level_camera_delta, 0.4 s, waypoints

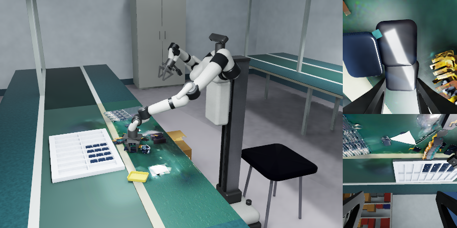R -64 488 2045, -52 83 -20, 34 -1 -94, 89. L -218 817 1630, 0 100 1, 100 0 -5, 37. Camera 829, 0 34 94, 100 0 0

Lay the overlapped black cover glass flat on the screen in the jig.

L502458492500500500497
